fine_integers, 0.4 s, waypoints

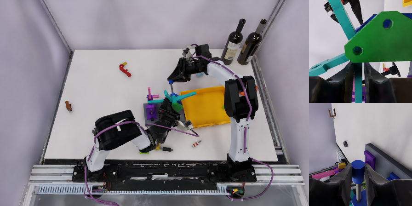R 438 -45 136, 16 86 -49, 5 -50 -86, 20. L 307 -23 136, 92 -39 -1, 0 3 -100, 12. Camera -170 12 970, 49 3 -87, 1 -100 -3
43760,-4478,13635,-20839,432,-2030,1984,30715,-2316,13573,-9718,15190,-14742,1192

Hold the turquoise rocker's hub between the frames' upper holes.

42807,-4589,13589,-20856,242,-2051,0,30706,-2300,13561,-9721,15185,-14748,0
